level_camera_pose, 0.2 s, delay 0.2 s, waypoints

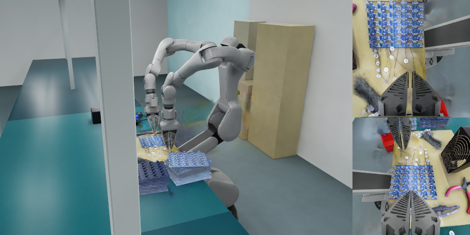R -139 764 1837, 10 91 -41, -96 -1 -26, 0. L -40 775 1628, 1 100 0, 97 -1 25, 12. Camera 809, 0 34 94, 100 0 0
R465691709510591459404499474000 L490694657501600500597499525012

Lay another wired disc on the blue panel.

R465688711511590459403500475030 L489693649500600500599500515013
